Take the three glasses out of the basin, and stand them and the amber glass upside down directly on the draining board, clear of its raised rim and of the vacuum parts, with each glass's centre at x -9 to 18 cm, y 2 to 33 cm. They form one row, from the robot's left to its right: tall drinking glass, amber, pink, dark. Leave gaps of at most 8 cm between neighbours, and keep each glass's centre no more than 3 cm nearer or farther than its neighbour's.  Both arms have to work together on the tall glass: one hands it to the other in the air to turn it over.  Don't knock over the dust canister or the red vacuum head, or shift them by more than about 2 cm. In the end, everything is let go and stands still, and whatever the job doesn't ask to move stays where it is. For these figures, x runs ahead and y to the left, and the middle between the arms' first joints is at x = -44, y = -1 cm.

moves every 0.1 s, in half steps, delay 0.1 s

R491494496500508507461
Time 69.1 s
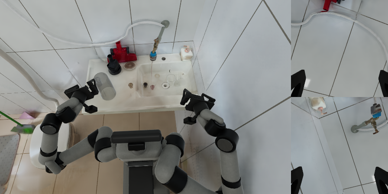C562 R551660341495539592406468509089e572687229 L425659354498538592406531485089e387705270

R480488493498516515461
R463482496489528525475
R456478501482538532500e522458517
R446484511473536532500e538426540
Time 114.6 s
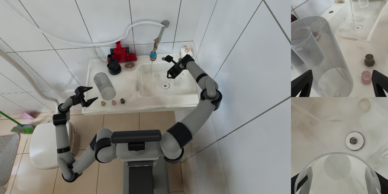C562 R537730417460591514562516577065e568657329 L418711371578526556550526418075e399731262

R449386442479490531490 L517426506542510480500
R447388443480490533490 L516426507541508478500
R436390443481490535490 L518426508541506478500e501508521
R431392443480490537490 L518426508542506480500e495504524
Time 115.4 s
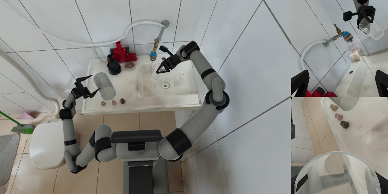C562 R512689394422559480530563572065e568646322 L428683373586474543550556434080e401737273

R404414460481484546490e501516521 L527430510541506483500
R404424464479484547490 L528428509541506483500
R403438474479484547490 L527436507533504485500e496492556
R397434480480482549490 L526442508528504488500e496488551
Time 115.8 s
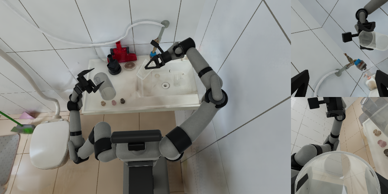C562 R493670386410527466499577564065e567648325 L435670374584454528554567448080e402738285

R392434490483480550490 L521462508518502491500
R390438498483482550490 L517472509510500494500
R396446506483484545490 L505486504504500495500
R403452509485482541490 L499496503
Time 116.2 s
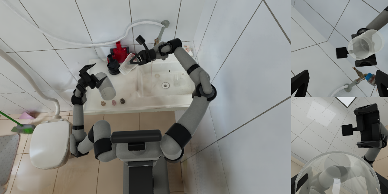C562 R472657384412491453465577553065e559654336 L440663376583448521556570455080e402737292

R427464511489486532490e446548551 L496498500
R449474505490490522490e460542538 L496498500
R477494504493496509490 L497500502
R493504504 L497500502
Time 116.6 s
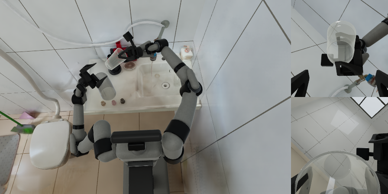C562 R459649386420471447446572543065e550661344 L440663376583447521556570455080e402737292

hold
hold
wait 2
L518486503500498500500
L537474508500496500500
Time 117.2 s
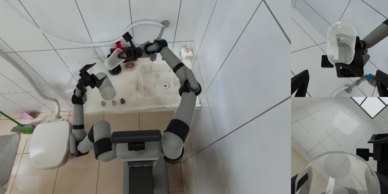C562 R458650386420471447445572543065e549662345 L440663376582446521557569456080e401736293

L563460509
L573452513499496503500
L567456511
L556462508
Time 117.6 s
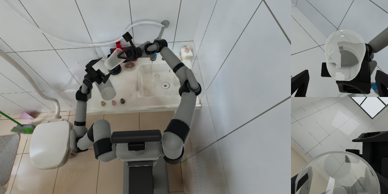C562 R459650386420471447445572543065e549662345 L451655379581446523559569457080e401734298

L538476510e486474523
L529482506e486476515
L518492503500500504460
L511498498499500503460
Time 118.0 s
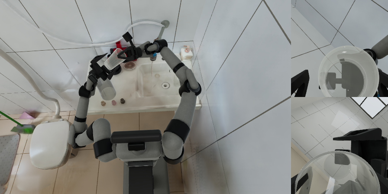C562 R459650386420471447445572543065e549662345 L457650380581446524559569457074e399730302

L504504500499500503460
L499502503498498501460
L499502503498498501460
L499502503498500501460
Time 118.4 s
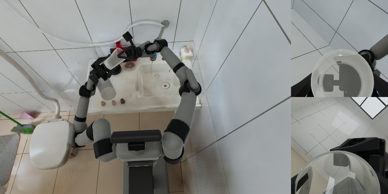C562 R459649386420471447445572543065e549662345 L459650380581446523558569457056e399730303

hold
hold
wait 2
R500500500500500500525
R500500500500500500525
